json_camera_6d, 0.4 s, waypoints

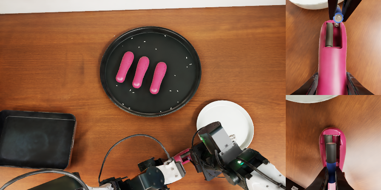R 150 189 850, -37 16 92, 39 92 0, 9. L 81 220 874, 63 -20 75, 46 88 -14, 31. Camera 925, -3 -37 -93
{"right": {"position": [0.150, 0.189, 0.850], "rotation": [0.846, -0.356, 0.397, 0.388, 0.922, -0.002], "gripper": 0.009}, "left": {"position": [0.081, 0.220, 0.874], "rotation": [0.633, -0.432, -0.642, 0.456, 0.879, -0.141], "gripper": 0.031}}

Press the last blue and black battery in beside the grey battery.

{"right": {"position": [0.149, 0.191, 0.849], "rotation": [0.849, -0.348, 0.398, 0.382, 0.924, -0.005], "gripper": 0.000}, "left": {"position": [0.080, 0.216, 0.876], "rotation": [0.629, -0.449, -0.635, 0.486, 0.865, -0.129], "gripper": 0.018}}
